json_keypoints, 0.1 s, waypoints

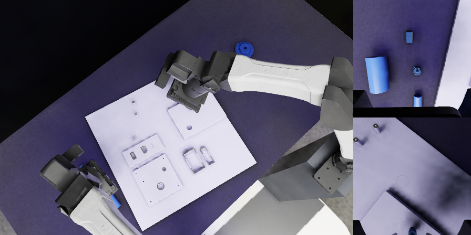R 428 -47 50, 33 16 -93, 42 -91 0, 41. L 394 317 60, 24 0 -97, -2 -100 0, 40. Camera 236 198 880, 22 -20 -95, -68 -73 0
{"right": {"points": [388.5, -66.3, 162.3, 414.8, -19.5, 50.6, 440.8, -75.2, 50.4]}, "left": {"points": [365.8, 317.5, 176.3, 393.6, 287.2, 59.7, 394.8, 346.7, 59.7]}}

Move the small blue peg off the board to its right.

{"right": {"points": [390.1, -65.6, 146.0, 416.4, -19.4, 34.0, 442.3, -75.4, 34.0]}, "left": {"points": [391.0, 304.5, 176.5, 435.3, 279.3, 63.7, 427.4, 339.0, 63.4]}}
